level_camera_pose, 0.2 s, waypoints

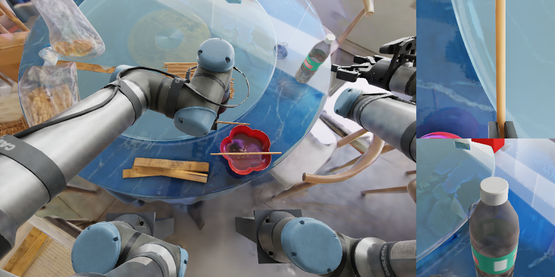R 454 554 465, -33 58 75, 92 1 39, 87. L 26 641 293, 0 100 0, 8 0 100, 7. Camera 753, 1 94 34, 100 -1 0
R614639366467558575592501539087 L506660323500600500508500600007

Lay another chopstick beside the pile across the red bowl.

R614638366467558575592501539088 L523660315500600500502500600000
